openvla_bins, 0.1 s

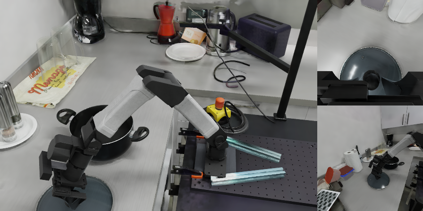R -269 289 1024, -49 79 37, -31 -55 77, 74. Camera 884, 0 -81 -58

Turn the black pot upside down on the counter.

131 120 123 128 128 128 253
